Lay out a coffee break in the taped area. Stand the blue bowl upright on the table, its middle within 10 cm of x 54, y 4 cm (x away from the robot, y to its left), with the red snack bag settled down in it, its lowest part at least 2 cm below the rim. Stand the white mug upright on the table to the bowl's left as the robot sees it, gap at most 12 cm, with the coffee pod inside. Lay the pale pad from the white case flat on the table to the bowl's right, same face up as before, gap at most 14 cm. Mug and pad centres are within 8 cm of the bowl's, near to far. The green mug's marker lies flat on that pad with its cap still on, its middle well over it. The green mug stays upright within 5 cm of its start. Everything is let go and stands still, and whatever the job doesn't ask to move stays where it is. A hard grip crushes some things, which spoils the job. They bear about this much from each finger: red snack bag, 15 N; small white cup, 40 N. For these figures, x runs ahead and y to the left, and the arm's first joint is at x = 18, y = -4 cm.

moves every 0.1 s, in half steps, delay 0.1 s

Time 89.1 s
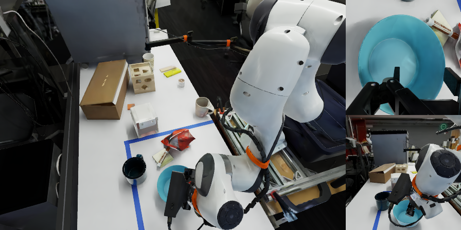C550 R507691327471581552520452586061e570546355

R518492592494502474460
R519504590492502472460
R517512588490502471463
R516522584486504470472
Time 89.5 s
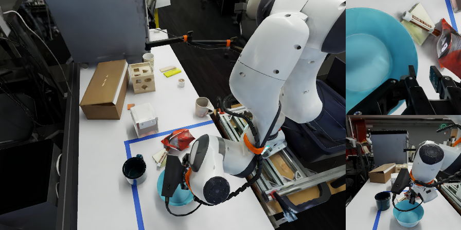C550 R508690343481582554515448584023e573543361

R513532581484504470482
R510542574482506471492
R507552571481506475500
R503566558482504478500
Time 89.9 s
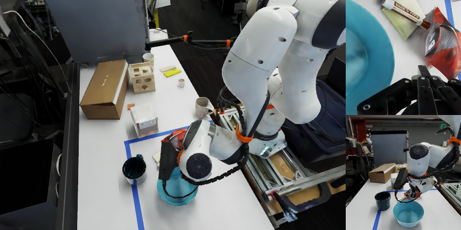C550 R510693357493585552509449585000e572542366

R501580549484504480500
R499586531487504485500
R498588518490502490500
R494570517491500494500
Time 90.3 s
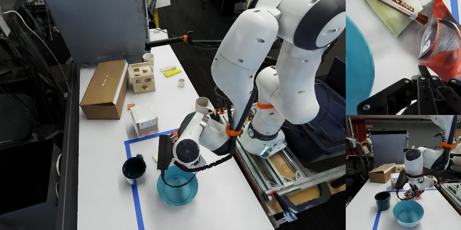C550 R511700366501588548507452587000e568544368

R489552520493500496500
R484536525494502501500
R483526529494502501500
R485522529494502501500
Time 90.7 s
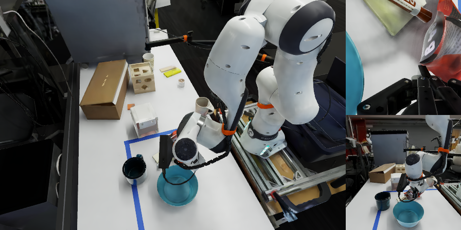C550 R512705371503588548505452588000e563546368

R491522531494504501500
R496522520494502501500
R498522518492502500500
R498520516492502500500
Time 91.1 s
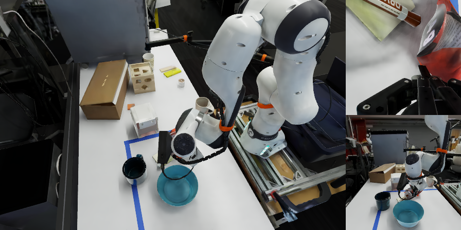C550 R511705376503588548506452587000e562546370

R496520518492502500500
R495518513494500501500
R495516511494500501500
R497516512492500500500
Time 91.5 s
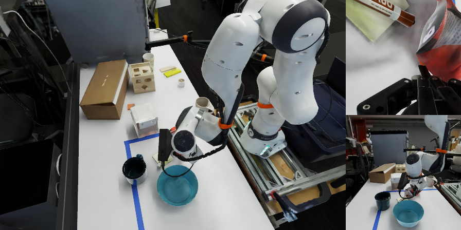C550 R512706379503588548506452587000e562546371

R497516512492502500500
R497516514492502500500
R496514509494500501500
R495514505494500501500
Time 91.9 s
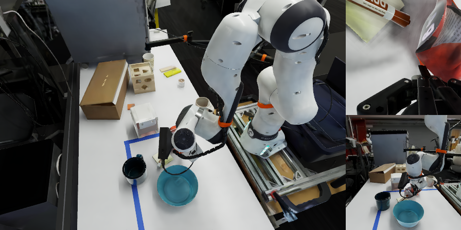C550 R512706381503588548506452587000e562546371

R496514499492500500500
R497514497492500500500
R497514497492500500500
R497512497492500500500
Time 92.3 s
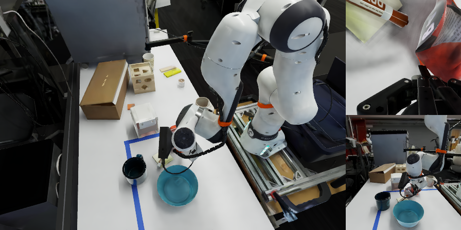C550 R512706381503588548506452588000e562546372

R496512499
R498510500
R498508500
R500506498
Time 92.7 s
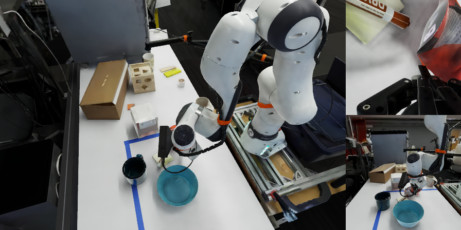C550 R511707381503589545507455589000e562546373

R498504498
hold
R496500499
R496500499
